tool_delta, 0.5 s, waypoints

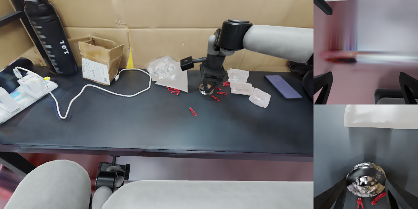R 193 369 455, 0 100 0, 8 0 100, 51. L -183 756 296, -9 85 51, 99 11 -2, 89. Base. Camera 392, 1 72 69, 100 -2 0

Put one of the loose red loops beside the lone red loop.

R500500505500500500512 L500500500500500500500 B500500500
